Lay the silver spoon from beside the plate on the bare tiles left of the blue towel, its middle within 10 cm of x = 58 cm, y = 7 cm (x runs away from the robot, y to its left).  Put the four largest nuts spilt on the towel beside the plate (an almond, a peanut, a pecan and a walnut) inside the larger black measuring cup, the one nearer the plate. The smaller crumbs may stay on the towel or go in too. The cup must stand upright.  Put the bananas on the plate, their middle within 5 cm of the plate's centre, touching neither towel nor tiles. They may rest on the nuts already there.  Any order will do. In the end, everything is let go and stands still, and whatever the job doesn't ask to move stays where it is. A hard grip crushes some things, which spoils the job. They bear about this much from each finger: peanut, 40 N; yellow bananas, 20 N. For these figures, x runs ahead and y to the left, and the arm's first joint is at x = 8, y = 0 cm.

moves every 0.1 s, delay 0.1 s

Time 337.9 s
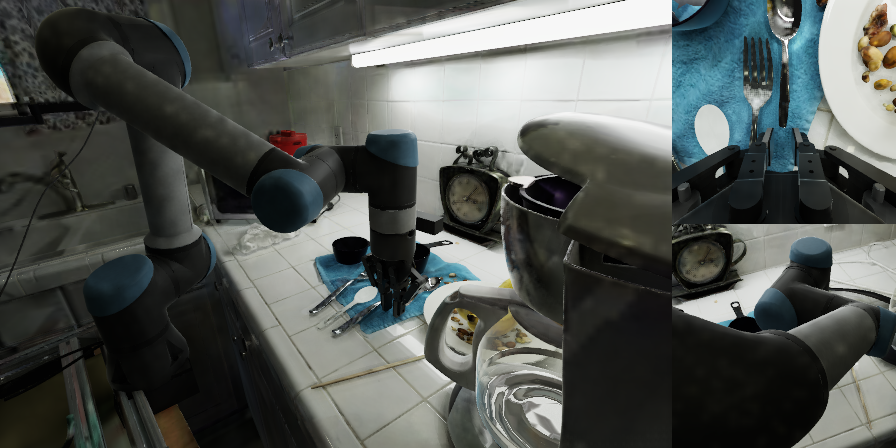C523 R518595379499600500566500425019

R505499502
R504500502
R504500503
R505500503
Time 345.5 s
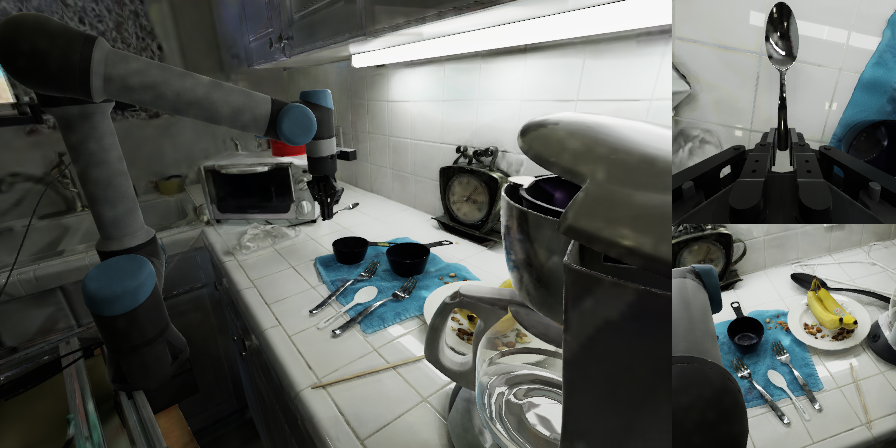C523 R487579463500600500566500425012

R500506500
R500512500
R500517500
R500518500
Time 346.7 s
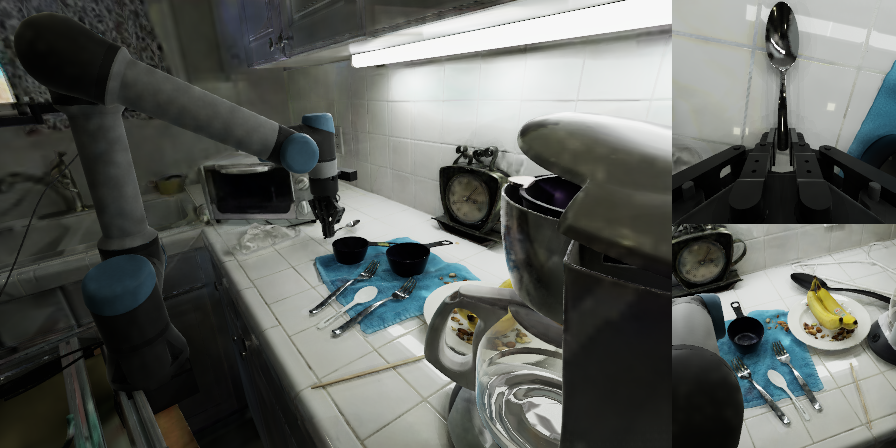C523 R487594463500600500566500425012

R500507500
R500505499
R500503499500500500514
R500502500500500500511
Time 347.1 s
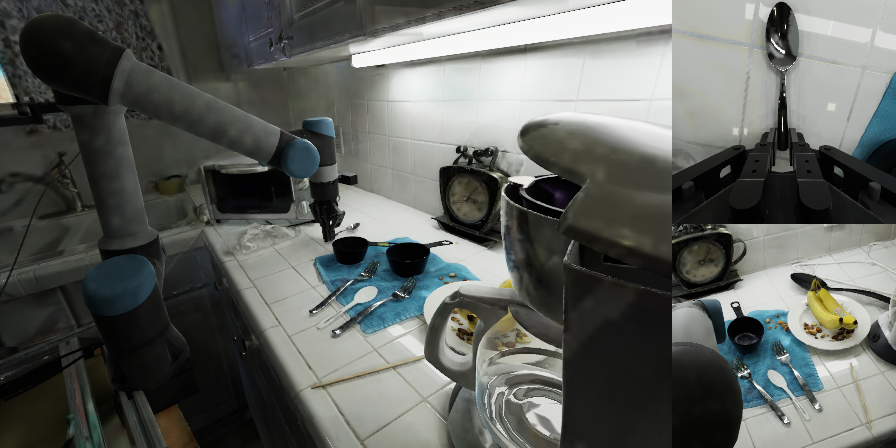C523 R487596463500600500566500425012

R500500500500500500511
R500498500
R500492500
R501486500
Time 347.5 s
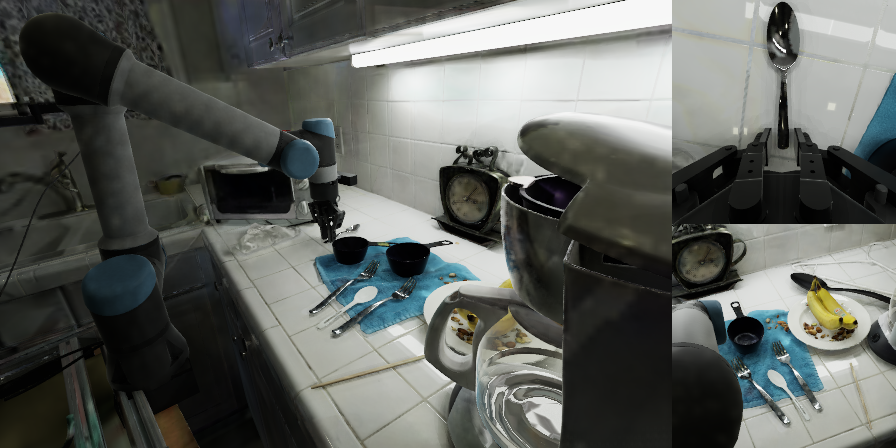C523 R486595462500600500566500425023

R501482500
R501481500
R502481501
R502480501
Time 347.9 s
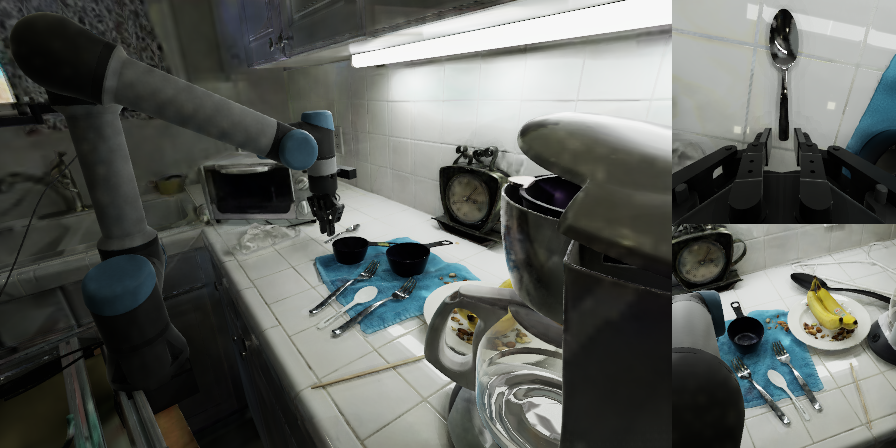C523 R486590462500600500566500425023

R502481501
R501481500
R502481500
R502481500
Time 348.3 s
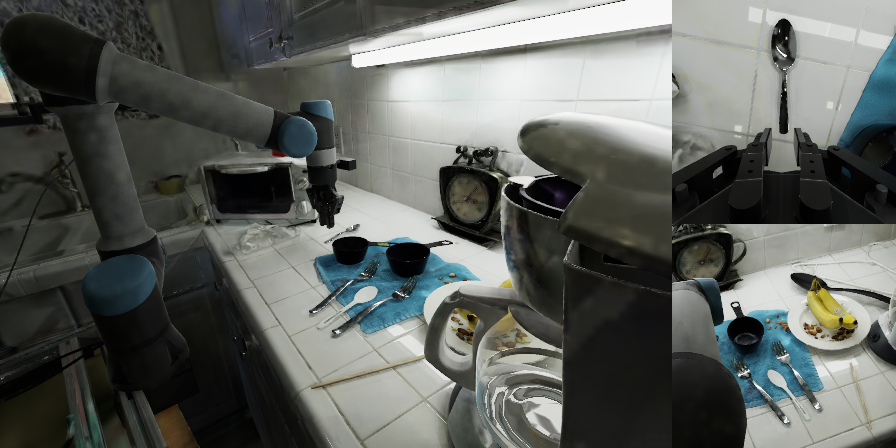C523 R486585462500600500566500425023

R502487501
R501493500
R501497500
R501497500
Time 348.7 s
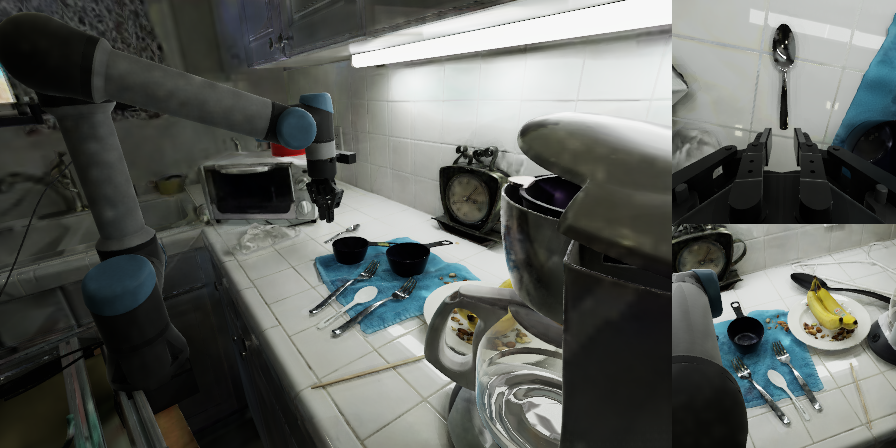C523 R486581462500600500566500425023

R501498500
R501498500
R501498500
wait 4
R501500500
R504500499500498500500
R507499498500496500500
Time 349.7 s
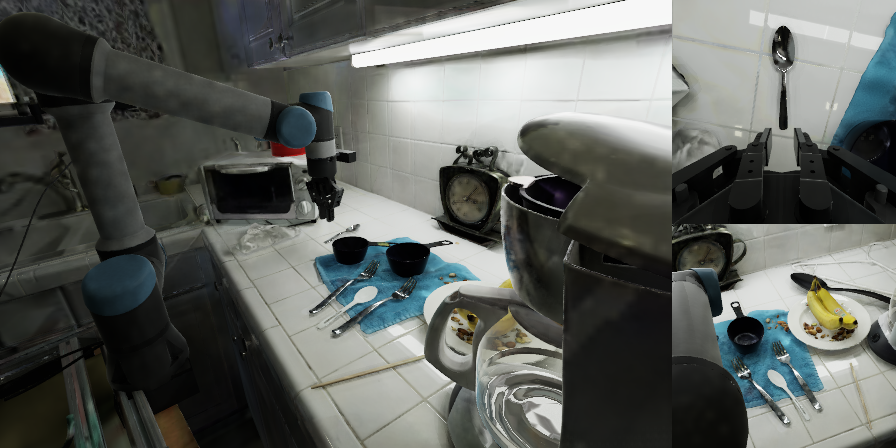C523 R487580462500600500566500425023

R511499496500493501500
R514500494500491501500
R518500492500488501500
R520500491500486500500
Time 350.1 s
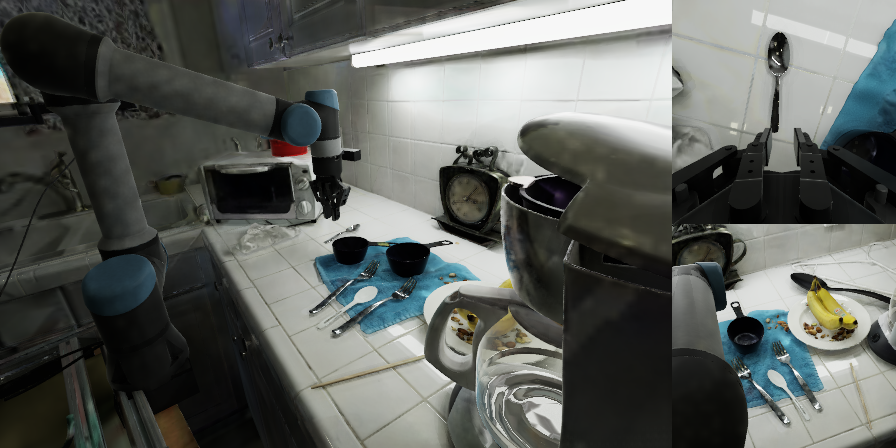C523 R492580461500600500574500432023

R523500490500484500500
R525501488500483500500
R528501486499481500500
R530501484499480501500
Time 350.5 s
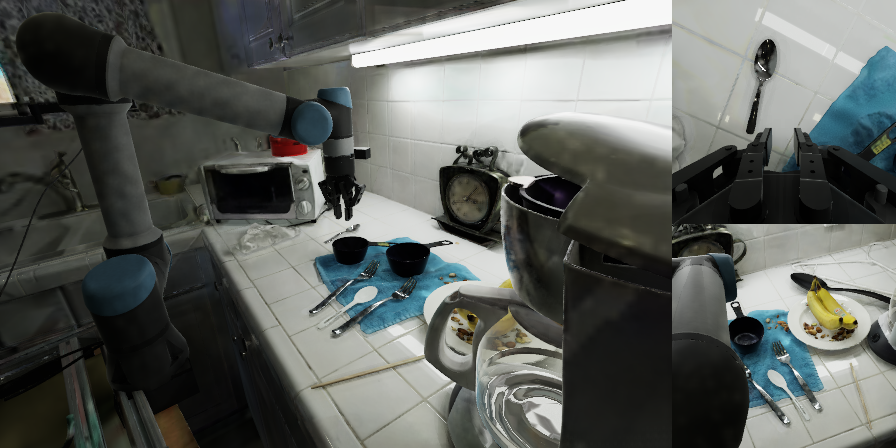C523 R500579457501600500586500449023

R531501482499479501500
R532501480500478501500
R533501478500477500500
R534501477500476500500
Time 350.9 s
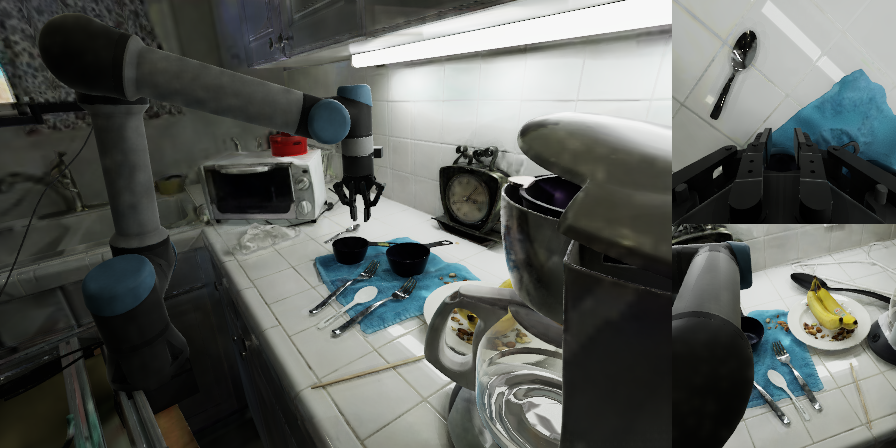C523 R512578450500600500597500475023

R534502475500475501500
R533502474500475501500
R533503472500475501500
R532503471500475500500
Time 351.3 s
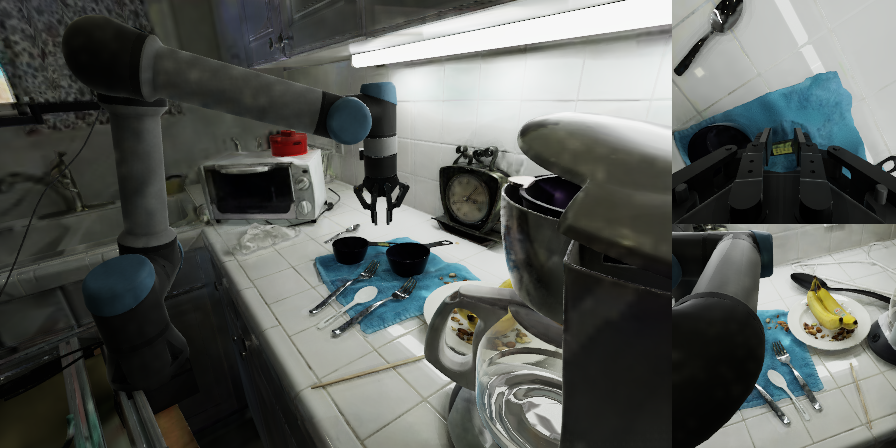C523 R524578441500600500600500506023

R532504470500475501500
R531504470500476501500
R530504470500476501500
R528505470500477500500
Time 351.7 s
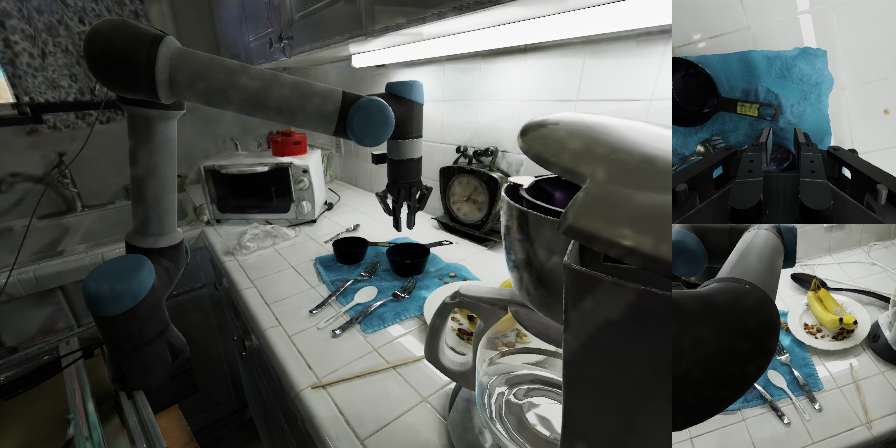C523 R536578430500600500593500536023

R526505470500478500500
R524505471500479501500
R522505471500480501500
R520505473500481501500
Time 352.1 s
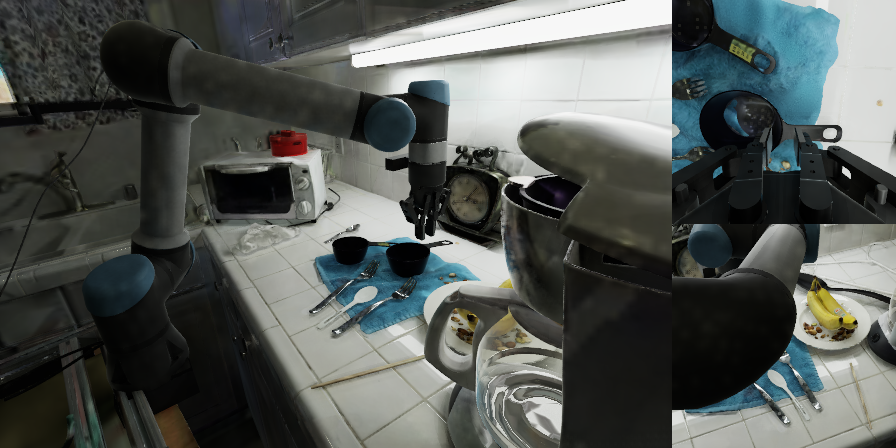C523 R544579421500600500582500557023

R518505474500483500500
R516505477500485500500
R514505479500487500500
R512505483500489501500
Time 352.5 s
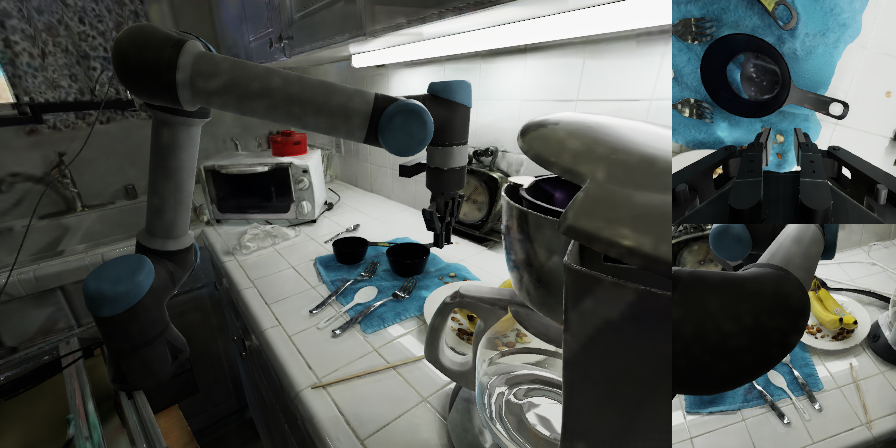C523 R551579411501600500567500574023

R510504486500491501500
R507505490500493501500
R504504493500496500500
R502504497
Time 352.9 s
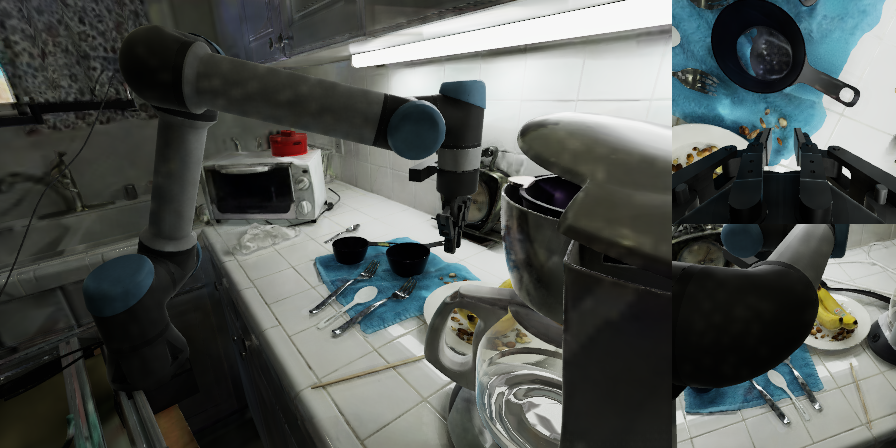C523 R554580407500600500560500580023

R501503499
R500503500
R500503500
R500503500
